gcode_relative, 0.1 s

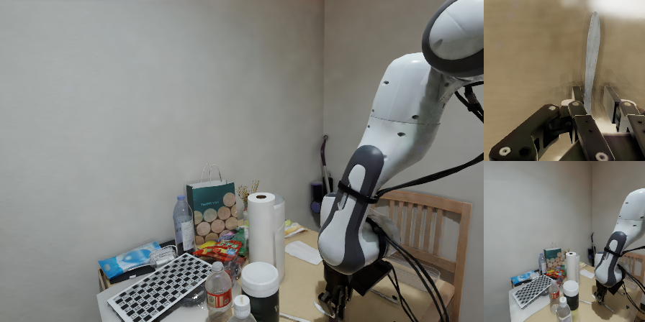R 491 -55 17, 0 0 -100, 0 100 0, 29. Camera 175 471 539, 80 -58 -15, -59 -80 -4

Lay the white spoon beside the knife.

G91 G1 X0.0 Y0.0 Z0.0 A0.0 B0.0 C0.0 S30.2
